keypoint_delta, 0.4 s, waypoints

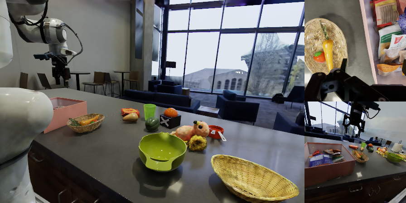R -520 133 859, 1 100 -1, -84 1 54, 88. Camera 382, 1 23 97, 100 -4 0

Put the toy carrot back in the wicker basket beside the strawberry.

done
